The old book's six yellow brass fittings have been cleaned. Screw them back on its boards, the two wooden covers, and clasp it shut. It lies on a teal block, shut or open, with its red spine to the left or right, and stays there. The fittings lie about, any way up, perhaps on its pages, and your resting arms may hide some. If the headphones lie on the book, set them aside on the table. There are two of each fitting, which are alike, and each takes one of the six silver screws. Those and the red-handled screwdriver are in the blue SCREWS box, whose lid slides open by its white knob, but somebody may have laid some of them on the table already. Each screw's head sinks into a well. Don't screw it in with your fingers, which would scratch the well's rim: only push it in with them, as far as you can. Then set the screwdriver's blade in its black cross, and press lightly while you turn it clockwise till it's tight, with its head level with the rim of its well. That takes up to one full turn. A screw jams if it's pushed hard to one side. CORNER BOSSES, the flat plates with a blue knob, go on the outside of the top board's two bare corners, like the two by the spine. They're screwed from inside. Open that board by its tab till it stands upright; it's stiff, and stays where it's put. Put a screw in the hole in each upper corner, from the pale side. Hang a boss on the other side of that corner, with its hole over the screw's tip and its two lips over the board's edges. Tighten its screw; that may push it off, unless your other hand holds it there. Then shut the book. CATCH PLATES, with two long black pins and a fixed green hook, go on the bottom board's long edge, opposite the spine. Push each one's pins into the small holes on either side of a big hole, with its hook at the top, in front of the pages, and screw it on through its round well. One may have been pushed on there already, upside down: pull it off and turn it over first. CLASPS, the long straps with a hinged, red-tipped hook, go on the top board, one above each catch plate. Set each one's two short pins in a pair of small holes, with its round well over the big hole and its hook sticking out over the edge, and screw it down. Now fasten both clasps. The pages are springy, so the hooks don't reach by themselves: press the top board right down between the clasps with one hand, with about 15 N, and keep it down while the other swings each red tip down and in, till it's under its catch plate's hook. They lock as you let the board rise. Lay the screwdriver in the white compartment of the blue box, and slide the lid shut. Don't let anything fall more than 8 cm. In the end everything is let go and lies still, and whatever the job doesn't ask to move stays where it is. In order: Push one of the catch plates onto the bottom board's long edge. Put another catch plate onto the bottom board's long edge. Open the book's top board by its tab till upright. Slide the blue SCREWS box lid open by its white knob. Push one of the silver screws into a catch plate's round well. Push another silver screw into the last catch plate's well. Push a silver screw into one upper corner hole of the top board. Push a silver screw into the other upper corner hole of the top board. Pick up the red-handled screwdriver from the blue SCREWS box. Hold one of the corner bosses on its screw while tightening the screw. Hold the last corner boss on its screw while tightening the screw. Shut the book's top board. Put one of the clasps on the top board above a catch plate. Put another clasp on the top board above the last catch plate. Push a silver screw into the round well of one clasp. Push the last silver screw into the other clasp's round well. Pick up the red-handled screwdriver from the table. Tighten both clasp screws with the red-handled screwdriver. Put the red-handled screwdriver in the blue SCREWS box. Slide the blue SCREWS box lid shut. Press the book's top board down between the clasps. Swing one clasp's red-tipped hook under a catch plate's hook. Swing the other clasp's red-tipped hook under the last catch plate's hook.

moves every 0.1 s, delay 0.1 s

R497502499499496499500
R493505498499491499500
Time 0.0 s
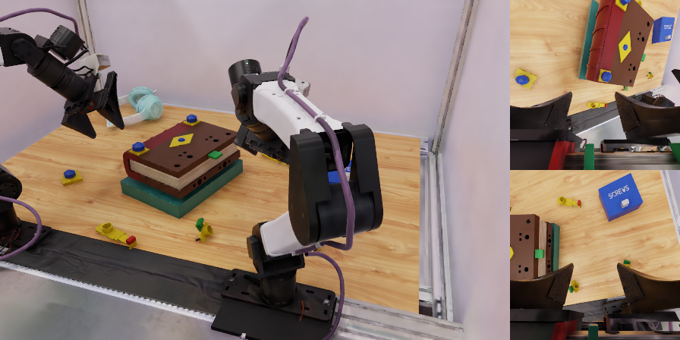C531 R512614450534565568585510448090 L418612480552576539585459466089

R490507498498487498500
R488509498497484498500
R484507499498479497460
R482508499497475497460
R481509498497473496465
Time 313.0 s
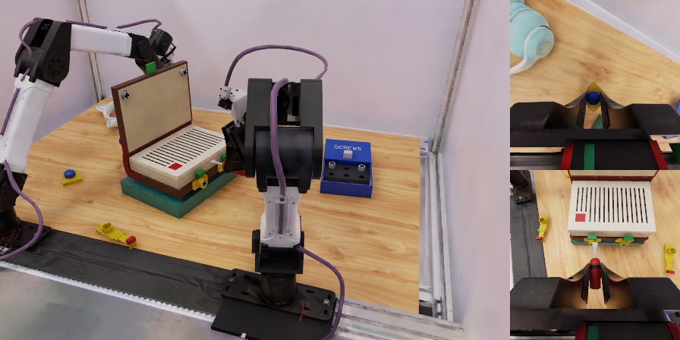C531 R484623462429550549553493584021 L442630561526577558595469498027

R505471540528505481490 L498457464478498478490
R504470544528506481490 L498455464479498478490
R503468547529506482490 L500453464479498477490
R502465549530506482490 L500453463479498477490
R502463550531506482490 L501454462479499477490
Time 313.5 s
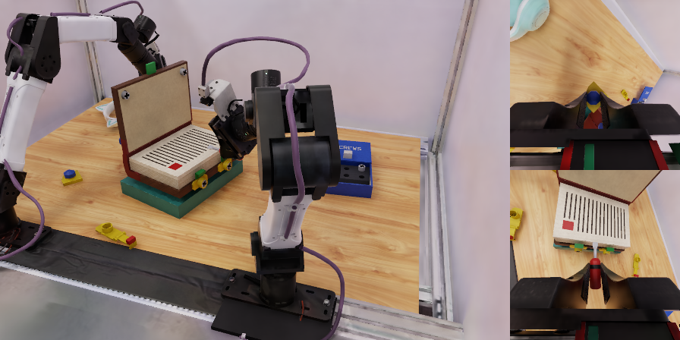C531 R482617470438549561549464579021 L440621554542581542585449512027

R501462551531507482490 L502455461479499477490
R500459552532507482490 L502456461479499477490
R499457553532507483490 L503458459478499477490
R499454553533507483490 L503459458477498477490
R498453552534508483490 L504459457477498477490
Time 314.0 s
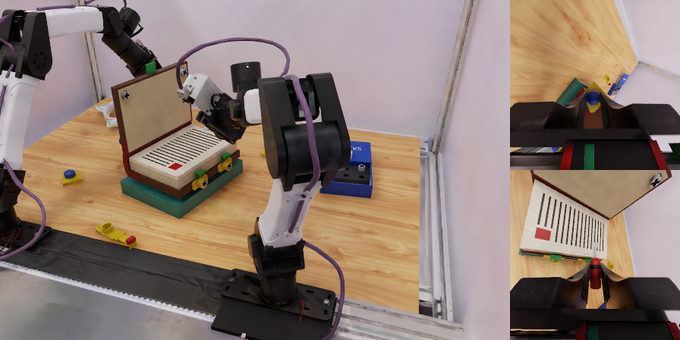C531 R479611481445543572540439568021 L439612548557577528572436527027

R497451551534507484490 L505460456477499477490
R496449549534507484490 L506461456477499477490
R496447549534507485490 L507460458478499477490
R495446547535508485490 L508459458477499476490
R494446545535507485490 L509456459478499476490
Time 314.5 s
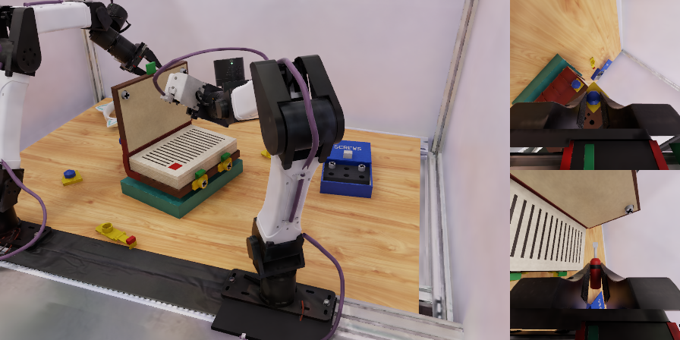C531 R475604494452532582526416548021 L440602540573566516554429546027

R496448539532507487490 L512463466485500481490
R498450534529507489490 L513470473491501486490
R500453528526507492490 L513478479496502491490
R500457523523507494490 L511484482497503494490
R501463518519507496490 L510488480498504495490
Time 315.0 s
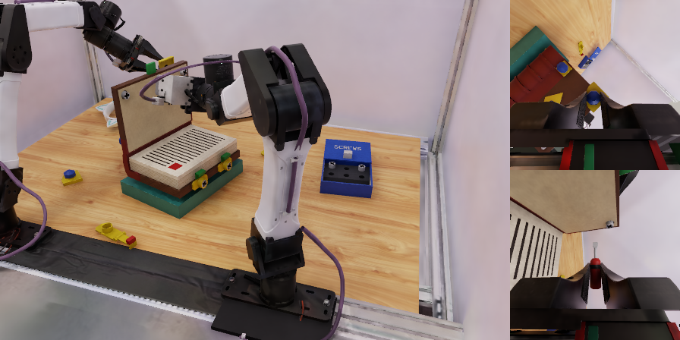C531 R471596504456517588512404525021 L442594536582556513540428557027

R500468516515506498490 L509489479498504496490
R499472515512506499490 L507489480498504496490
R498475516510505500490 L505489480498504496490
R497479516508505501490 L504489481498504496490
R499480514507505501490 L504489480498504496490
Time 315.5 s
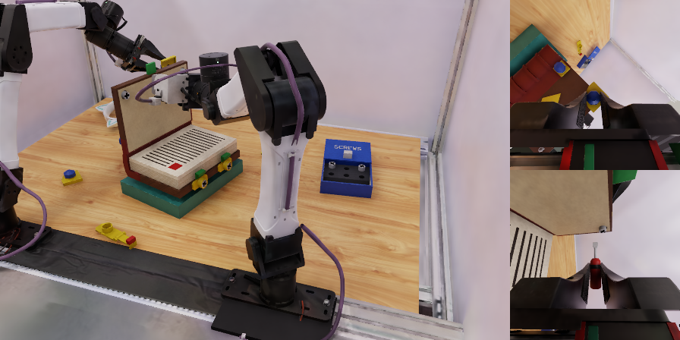C531 R469594507456514589508402519021 L443594535582556512540428557027

R500480512507505501490 L504489482498504497490
R502480510507505501490 L503491487499503498490
R503481509507505501490 L501496494
R503483509507505501490 L499502498
R503483509507505501490 L499505500
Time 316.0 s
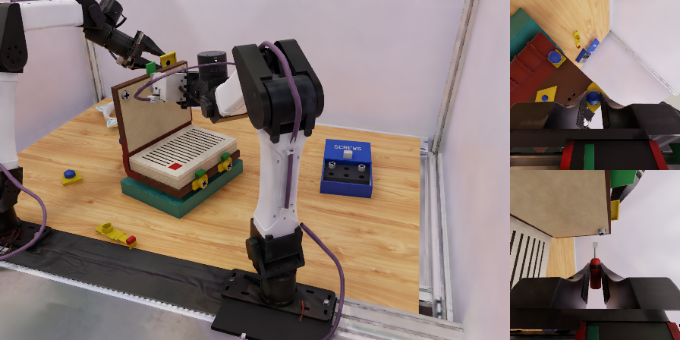C531 R468593508456513589509402519021 L445590530585552509539427555027

R503484508506505501490 L499505500
R503486505505504501490 L499504501
R503490502504503501490 L499504501
R502496501 L499504502
L499503502
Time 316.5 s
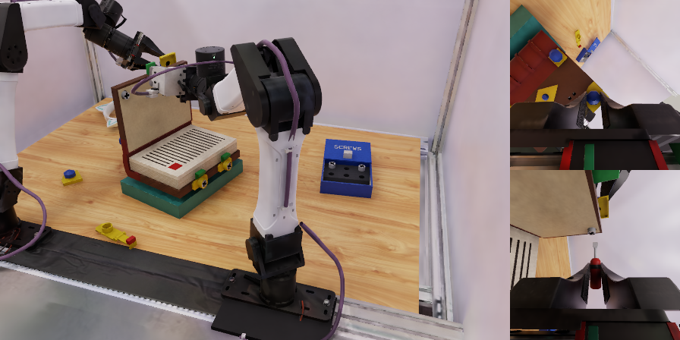C531 R469589510460507591510401512021 L444590530584553508540428557027

R499503500 L499503503
R499504499 L500502503
R499505499 L500502503
R499504499 L500502503
R499504499 L500502503
R500504499 L500502503
R500504499 L500502502
R500504499 L500501502
R500503499
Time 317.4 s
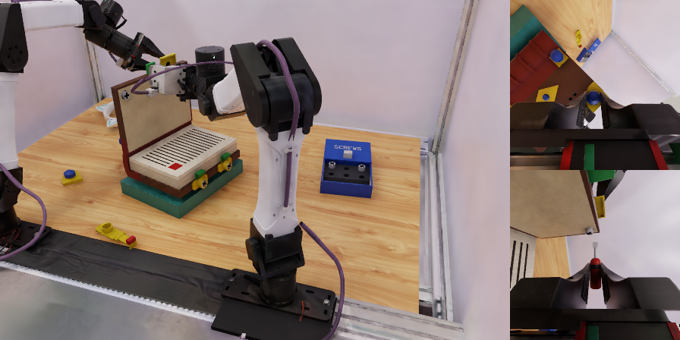C531 R469588510461506592510401511021 L444591530584553508540428557027

R500503499
R500503499
R500503499
R500503500
R500503500
R501503500
R502505499493497503490 L502502501500500500490
R504506498487495507490 L504506501499500500490
R503504498482495511490 L506509502498500501490
R503494498481497514490 L507511501497499501490
R502484500481499517490 L508506499
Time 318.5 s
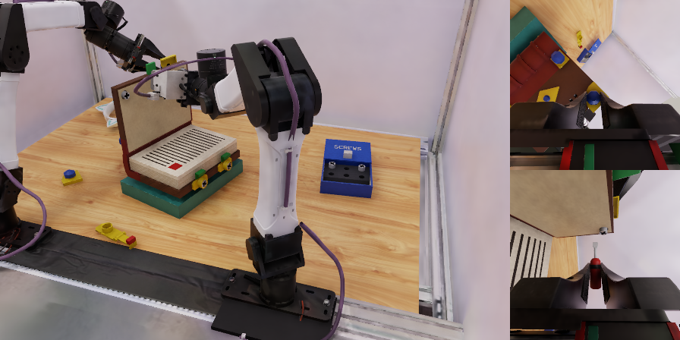C531 R469595509457518588512404525021 L445593530584554508540429558027

R500485500480499517490 L509500497
R501490499479499517490 L508498496
R502495498477500517490 L507498497
R498498499483500513490 L505498498
R494499500488500509490 L504498499
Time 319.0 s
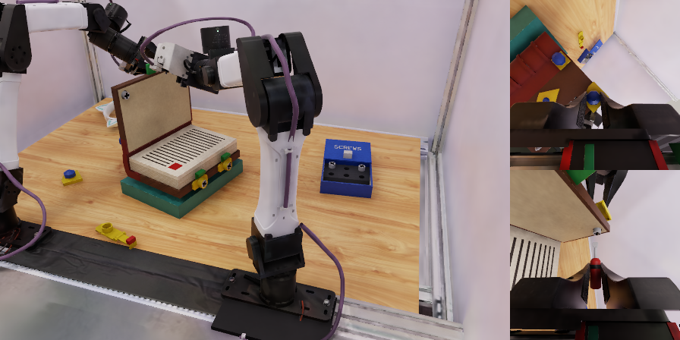C531 R469591510453529583527415545021 L446594530583555507541431559027

R492501501493500505490 L504498498
R491500503496500504490 L504498498
R491493506499500504490 L503498498
R492488506501500504490 L502499498
R492486506502500504490
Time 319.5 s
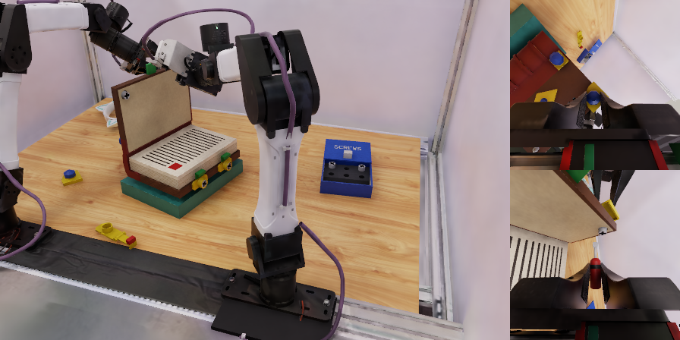C531 R468594511452535581530420552021 L447593530584555507540430559027

R493486505502501503490
R493486505502501503490 L499501498
R493486506502501502490 L499501498
R495487505 L499500498
R498487505502501502490 L499499498
